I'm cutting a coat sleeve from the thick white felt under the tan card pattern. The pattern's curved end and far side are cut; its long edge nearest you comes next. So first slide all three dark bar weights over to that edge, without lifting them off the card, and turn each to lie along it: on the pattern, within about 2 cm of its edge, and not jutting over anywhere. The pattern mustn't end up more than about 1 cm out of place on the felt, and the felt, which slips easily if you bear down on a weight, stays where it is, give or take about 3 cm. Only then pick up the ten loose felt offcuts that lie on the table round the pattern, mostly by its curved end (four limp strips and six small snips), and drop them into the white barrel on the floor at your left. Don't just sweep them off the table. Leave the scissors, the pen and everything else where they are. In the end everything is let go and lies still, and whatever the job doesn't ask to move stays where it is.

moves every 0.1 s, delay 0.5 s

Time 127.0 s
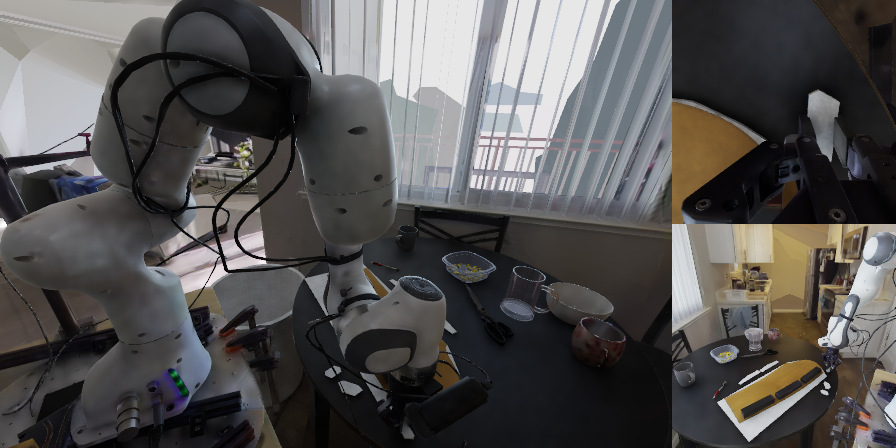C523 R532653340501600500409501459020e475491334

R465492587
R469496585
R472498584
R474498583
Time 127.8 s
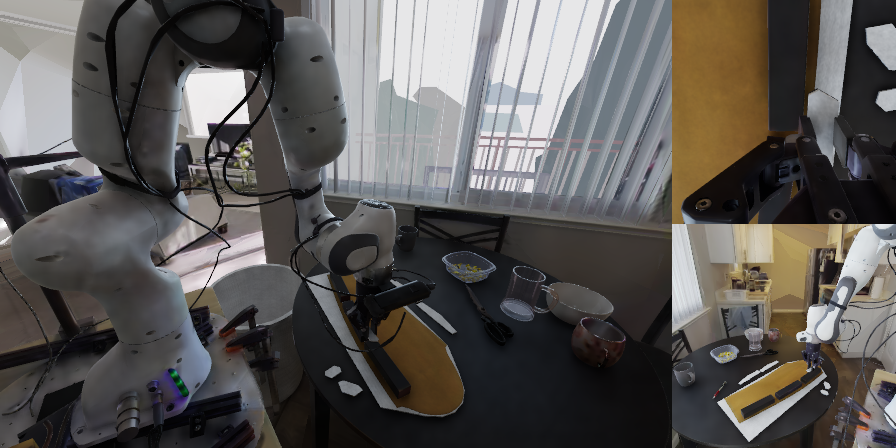C523 R517635385501600501409502459020e461476353

R482506591
R479509591
R477510591
R472511590
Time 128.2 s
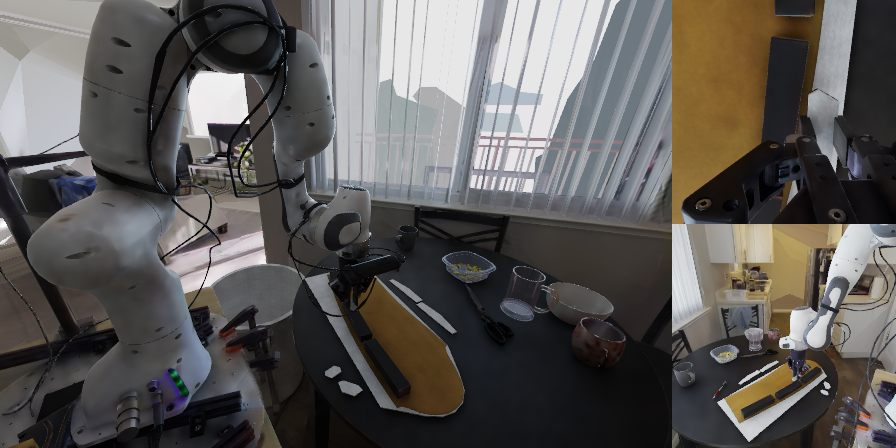C523 R508633411501600501409502459020e458476364

R468511588
R462511585
R457511583
R451511579
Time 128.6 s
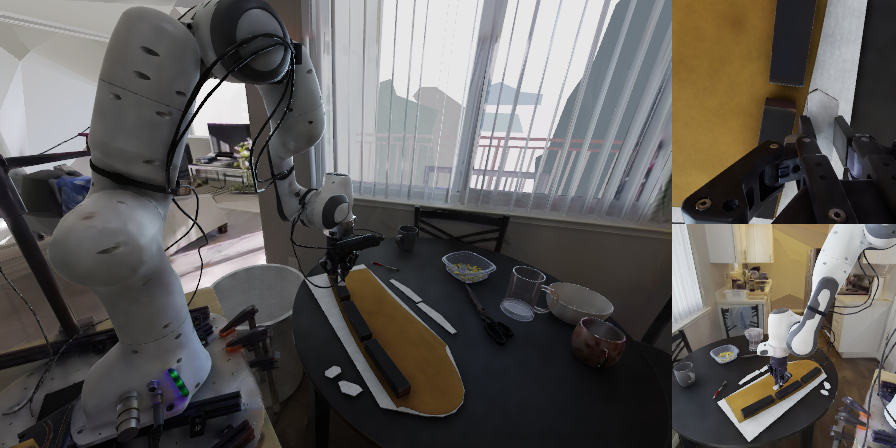C523 R499631438502600501409502459020e456479375

R447511575
R442511570
R439511566
R435511560
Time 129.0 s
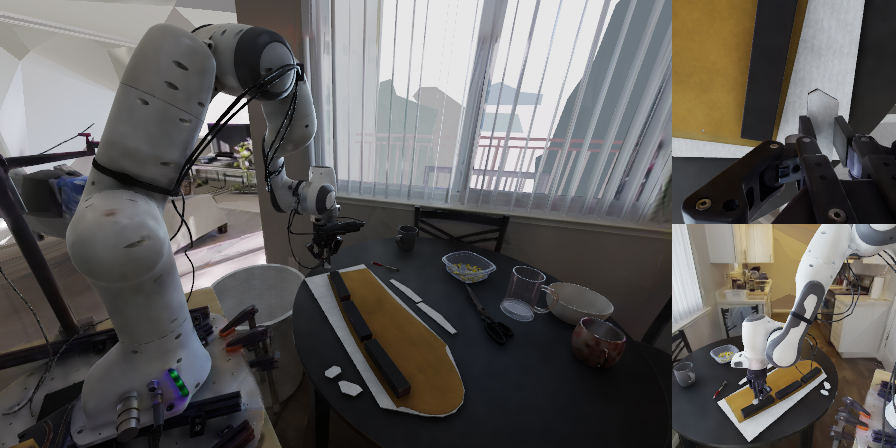C523 R486631463501600501409502459020e454484387

R432511556
R433511550
R435511545
R452511535
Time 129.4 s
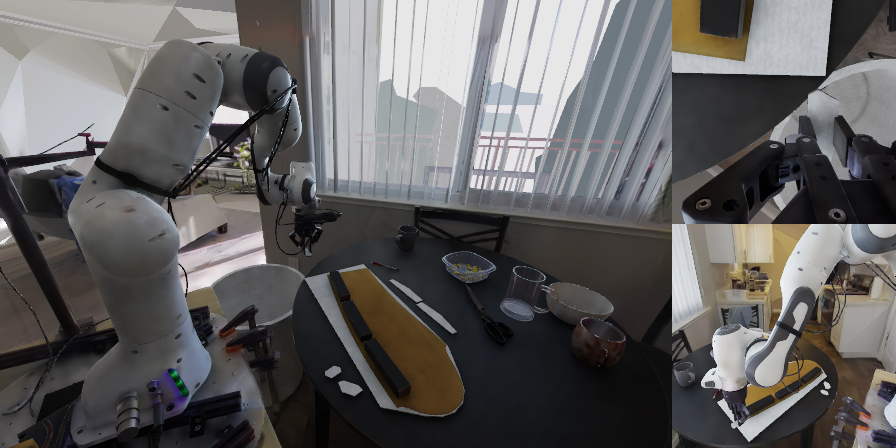C523 R467631485501600502409501459020e449489398

R469511527
R489511517
R503510511
R509510506
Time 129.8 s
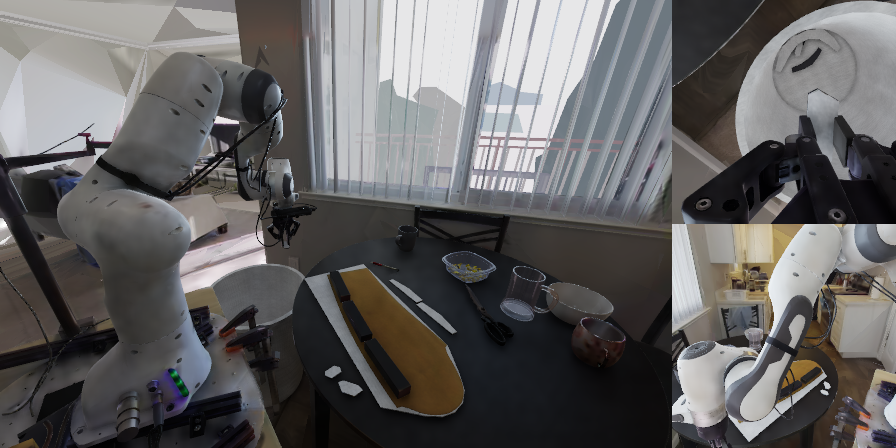C523 R443632500500600502409501459020e441493406

R510509505
R509509504
R508509503
R507508504
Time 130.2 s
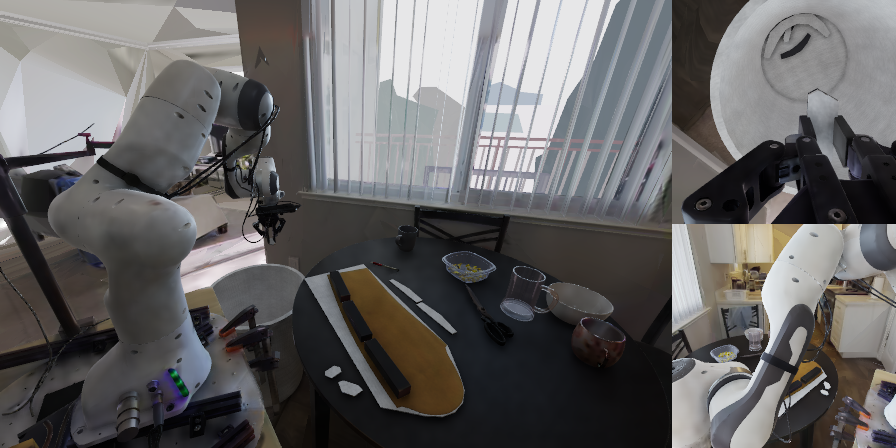C523 R430632507500600501409500459020e436497411

R504506503
R500503503
R498500501
R497498500
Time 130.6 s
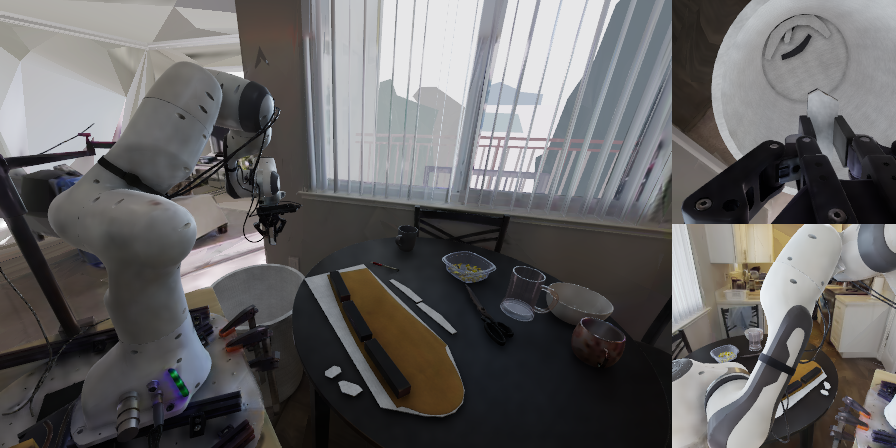C523 R431632507500600501409500459020e436498412

R498498499
R500498498
R501498498
R501498498
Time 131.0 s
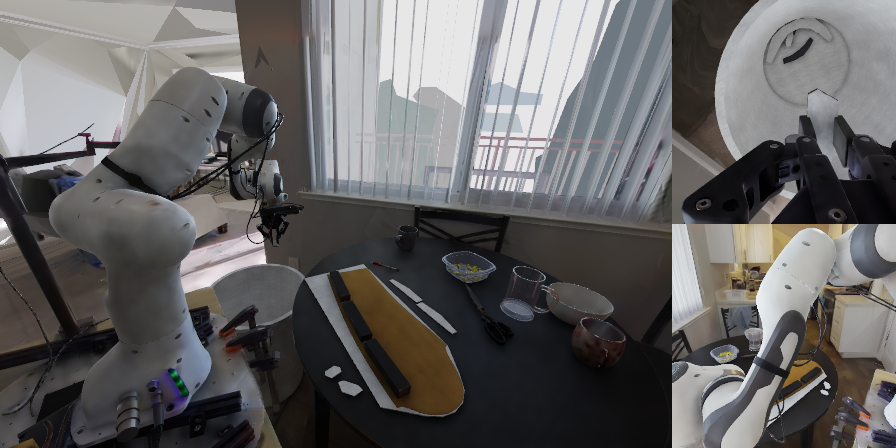C523 R433635508500600499409500460020e438500413

R501498498
R501499498
R500499498
R500498498
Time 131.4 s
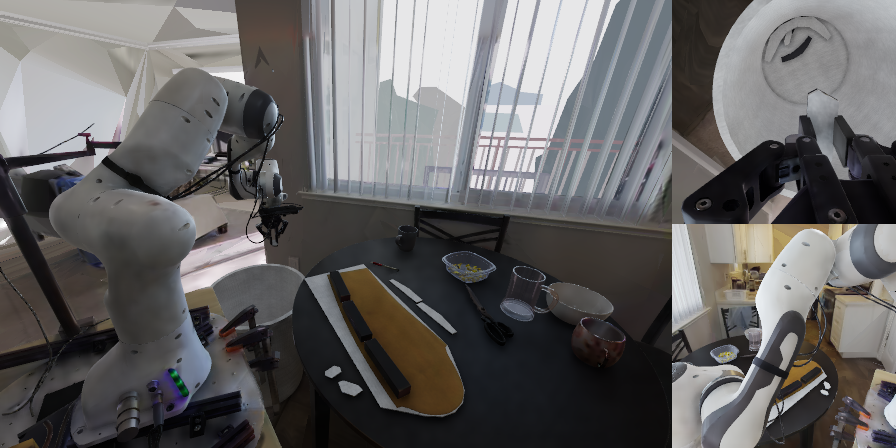C523 R432635509500600499409499459020e438500413

R500499498
R500499498
R500499498
R500499498
R500499498
R500499498
R504499490500503499540
R508499483500505499540
R520499462501516499540
R530499446501526499540
R539499428502536499537
R542497417502542500527
R542495411503546500518
R540493410503547500508
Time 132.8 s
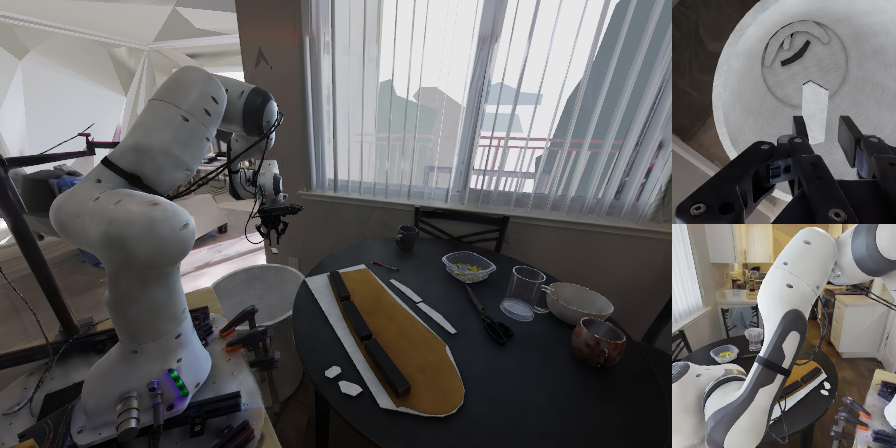C523 R433635506500600498407499463034e438498411

R539492410503547500500
R538492412503548500500
R538492414503548499500
R539493415503548499500
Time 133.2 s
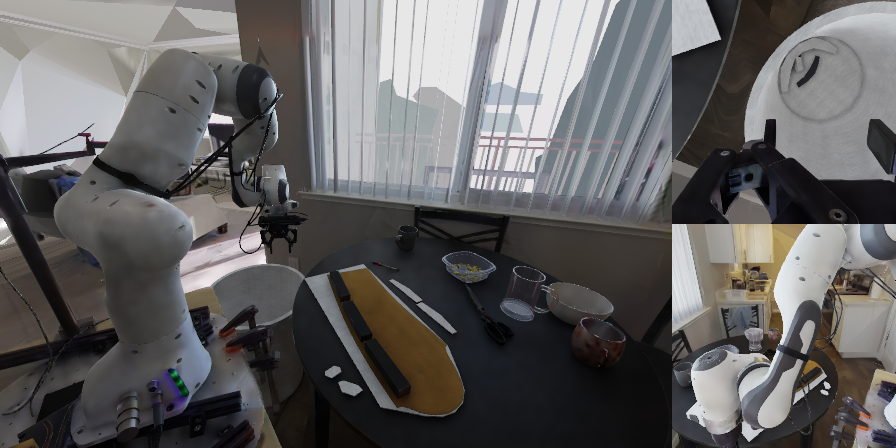C523 R445636486501600497400501496073e440490404

R540493417504548498500
R541493418504548498500
R542493418503547498500
R542494419503547498500
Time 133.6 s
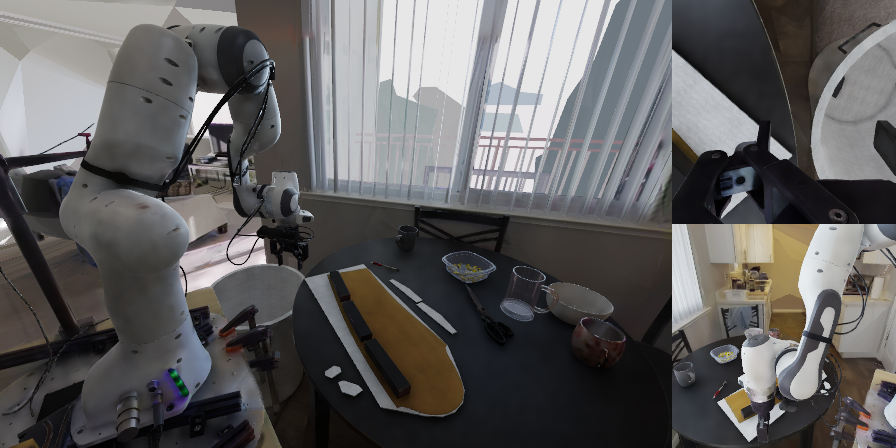C523 R458636458499600496410501543077e440480393

R544494420503547497500
R545494421503547497500
R546495421502547497500
R547495421502547497500
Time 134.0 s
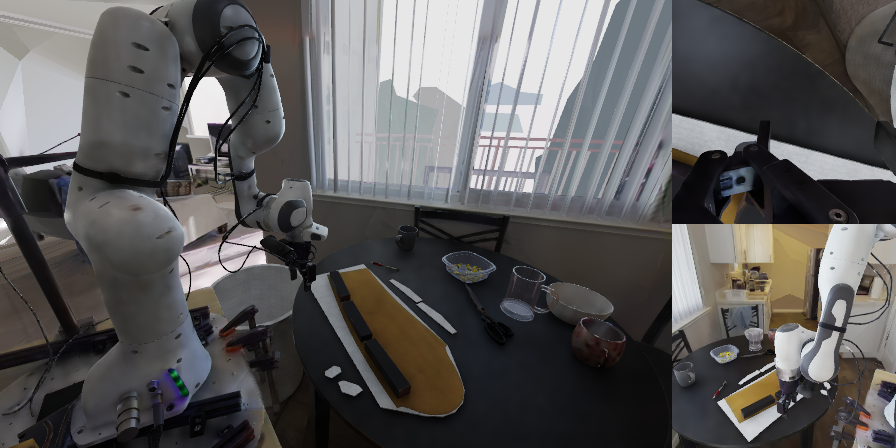C523 R470636431499600496441502581077e441475383

R548498421502542497500
R549500421502537497500
R548511424501525497500
R547521427501513497500
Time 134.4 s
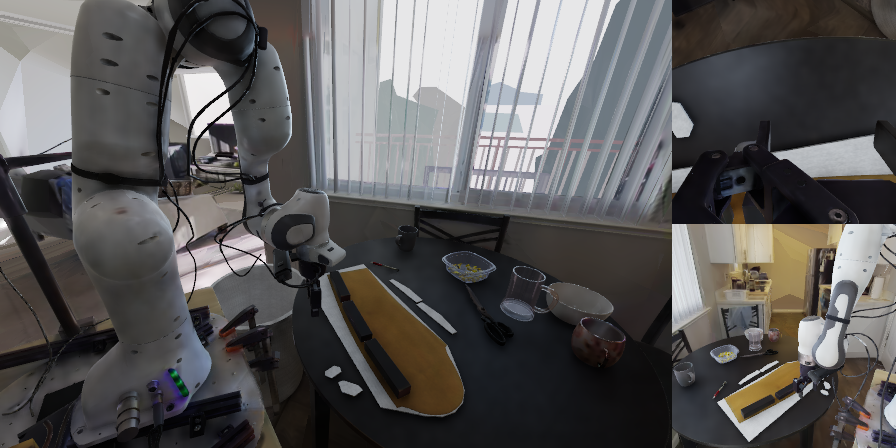C523 R482636404498600497486502599077e444472374

R539536447501505497500
R531549465
R522552487
R517552500
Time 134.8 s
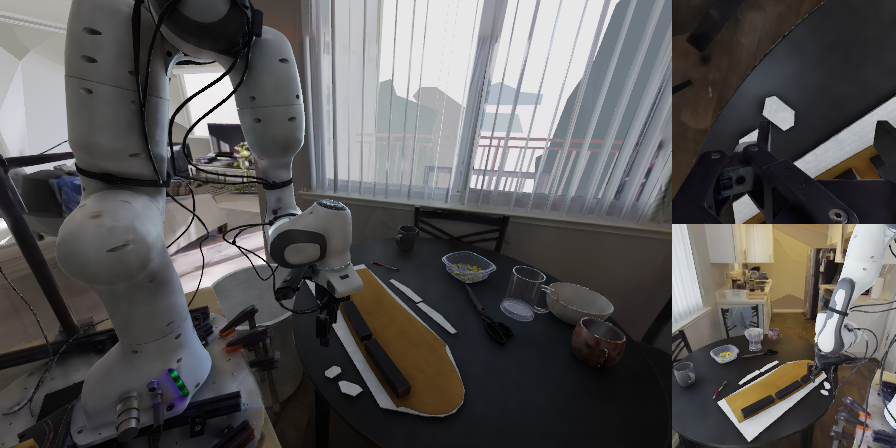C523 R494636379497600499528502596077e450471364

R515544506
R515536505
R515528503
R515522501
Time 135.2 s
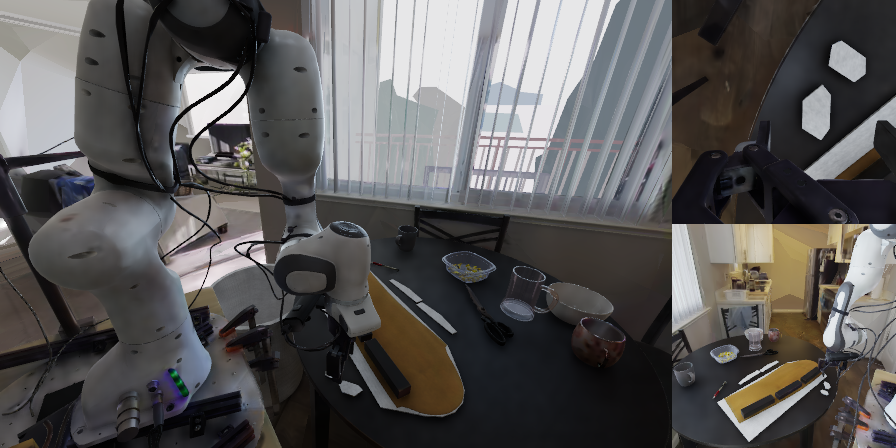C523 R502642360498600499537501593077e459476357

R515518501
R514516501
R513514501
R513511501
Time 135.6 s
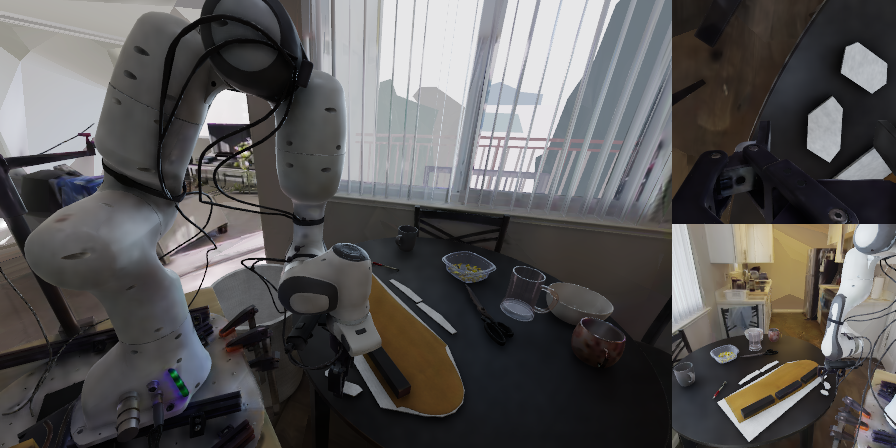C523 R502652361497600499536502593077e470484357

R513510500
R513509500
R512508500
R512508500
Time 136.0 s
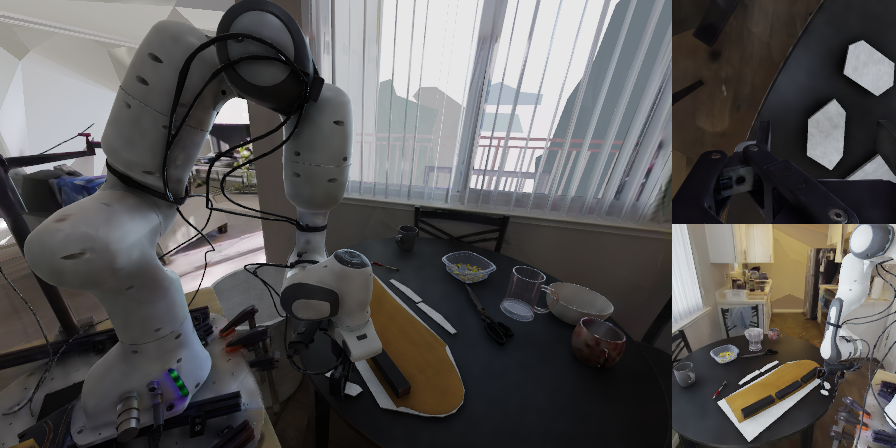C523 R502655361497600499537502593077e473487358

R509508500
R506507500
R503504500
hold
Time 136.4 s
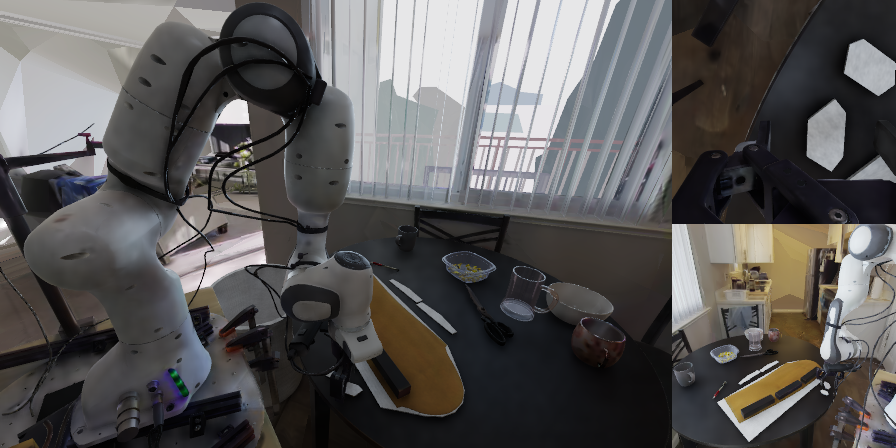C523 R503656361498600499537501593077e474488358

hold
R500497500
R500497500
R499497500
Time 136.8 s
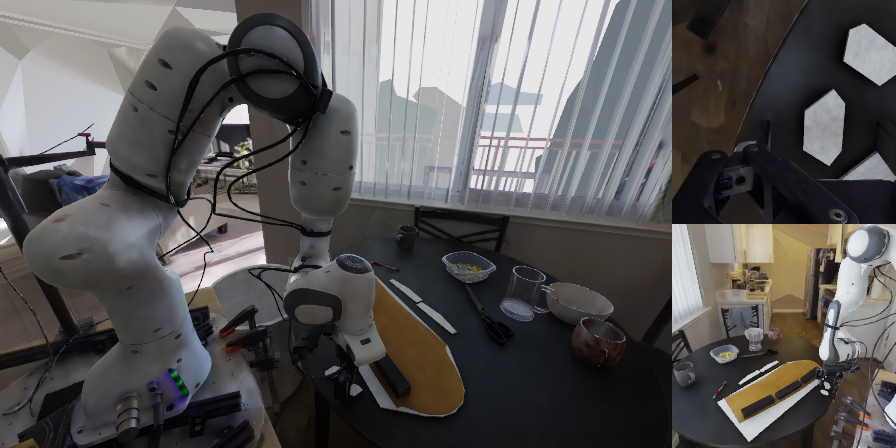C523 R505658361499600500536500593077e475490357

R499497500
R499497500
R499497500
R499497500
R499497500
R499497500
R499497500
R499498500
R498499500
R498499500
R498500500
hold
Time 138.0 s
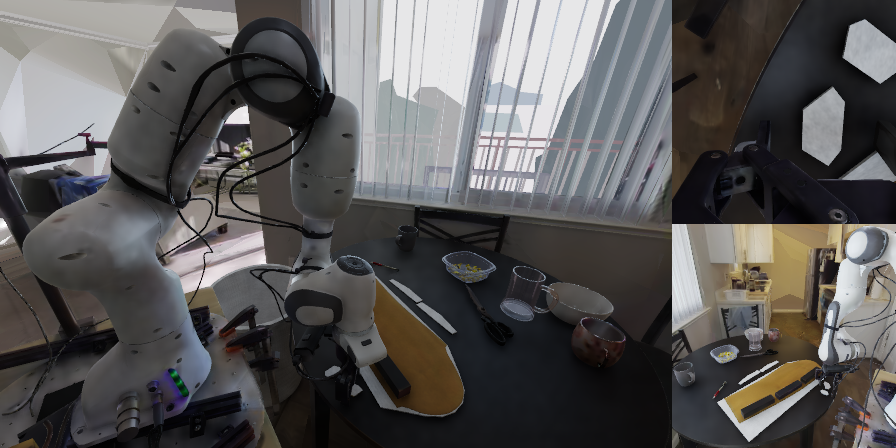C523 R506659361500600500536500593077e476491357

hold
hold
hold
R500500500500500500460
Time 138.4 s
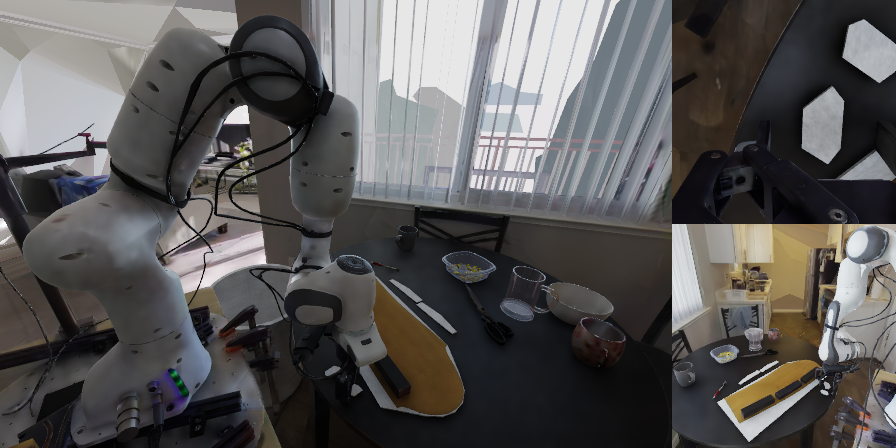C523 R506658361500600500536500593077e476490357

R500500500500500500460
R500500500500500500460
R500500500500500500460
R500500500500500500460
R500500500500500500460
R500500500500500500468
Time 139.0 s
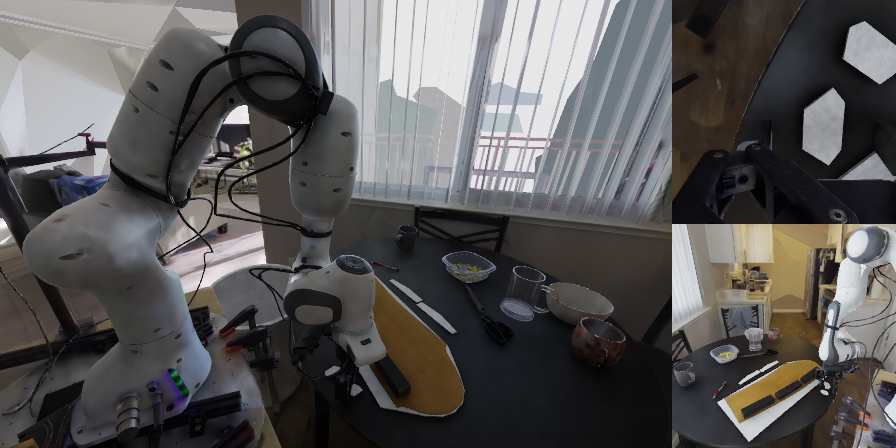C523 R506658361500600500536500593069e476490357

R500500500500500500472
R500500500500500500472
R500500500500500500472
hold
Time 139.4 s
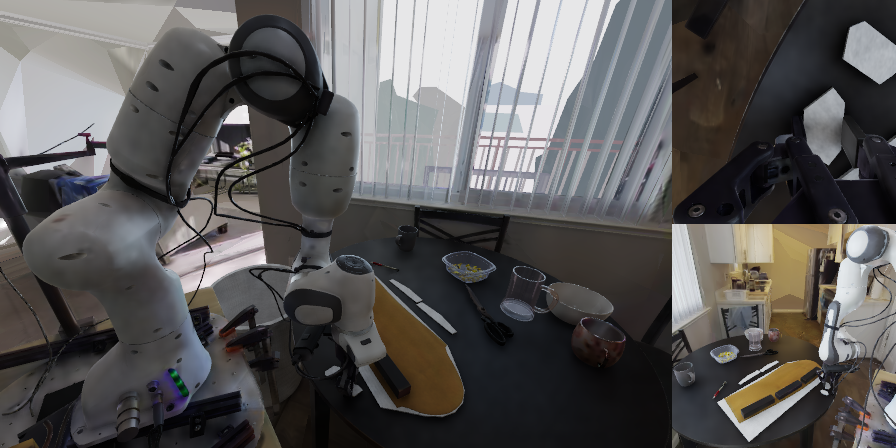C523 R506658361500600500536500593030e476490357

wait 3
R500492500
R500483500
R499461506
R497441511
R493434535
R489435556
R484450577
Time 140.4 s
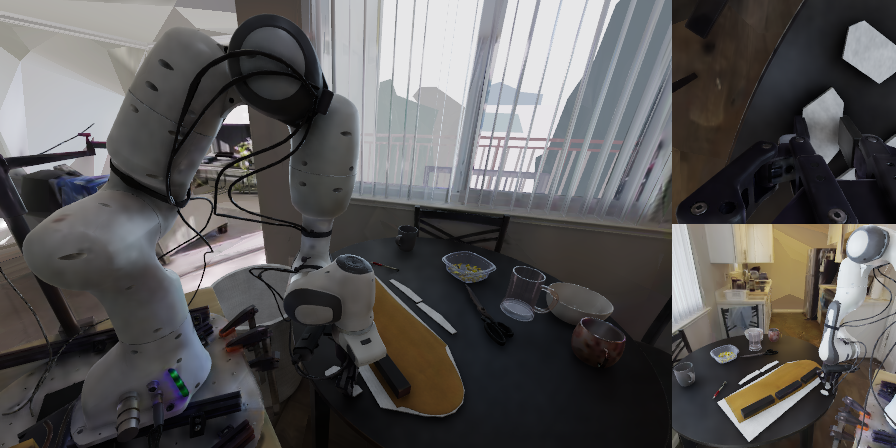C523 R506658361500600500536500593028e474489357

R481466588
R481482589
R485494587499502501490
R491500585498503501490
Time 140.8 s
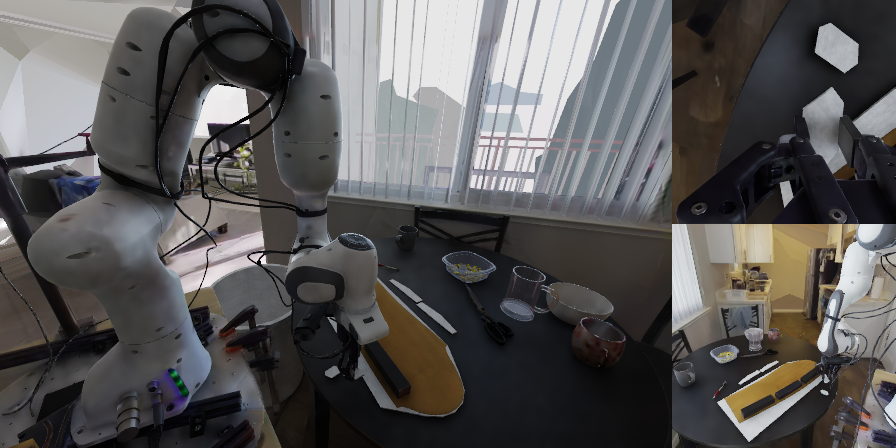C523 R507645366500600500535500594028e464480360

R496503586498503501490
R499507587498502501490
R500510588497502500490
R499513588497501500490
